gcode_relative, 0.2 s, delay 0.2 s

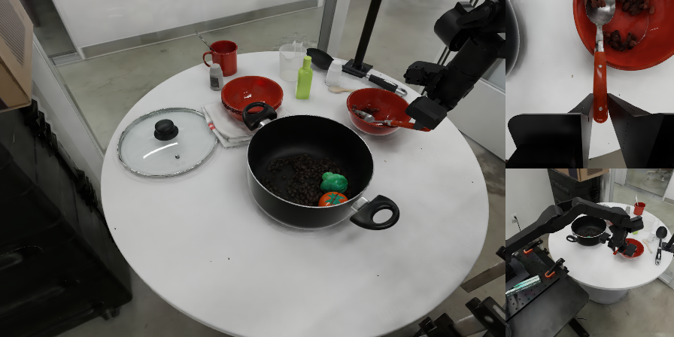R 477 -233 97, 14 7 -99, 16 -99 -4, 13. Camera 289 348 519, 53 -37 -76, -57 -82 0

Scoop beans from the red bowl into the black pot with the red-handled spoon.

G91 G1 X-3.7 Y-2.3 Z7.2 A3.4 B-1.5 C-2.6 S0.0
